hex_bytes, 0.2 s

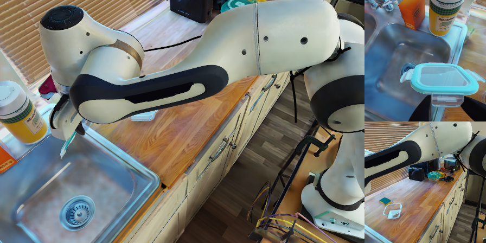R -254 586 394, -17 99 2, 29 3 96, 47. Camera 984, 0 82 57, 100 0 0

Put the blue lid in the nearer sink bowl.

89859D93E7E083A8E9F86
